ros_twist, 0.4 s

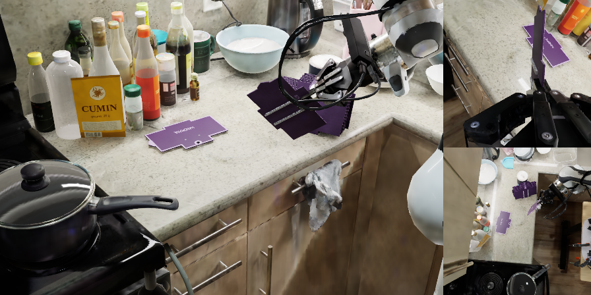R 545 -222 162, 61 53 -59, 77 -57 29, 3. Camera -243 638 764, 66 -52 -54, -62 -78 0

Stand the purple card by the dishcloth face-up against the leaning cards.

twist: {linear: {x: 0.043, y: -0.028, z: 0.015}, angular: {x: -0.18, y: 0.65, z: -0.24}}
gripper: {position: 0.000}
